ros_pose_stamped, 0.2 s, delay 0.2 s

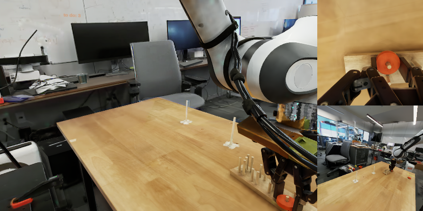R 606 -194 25, -5 2 -100, 16 99 1, 36. Camera 210 -357 357, 50 81 -31, 84 -54 -7
pose: {position: {x: 0.6064, y: -0.1945, z: 0.0246}, orientation: {x: -0.083, y: -0.996, z: -0.006, w: 0.025}}
gripper: {position: 0.0359}

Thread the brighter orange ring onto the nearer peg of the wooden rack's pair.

pose: {position: {x: 0.5993, y: -0.1928, z: 0.0236}, orientation: {x: -0.082, y: -0.996, z: -0.007, w: 0.031}}
gripper: {position: 0.0003}
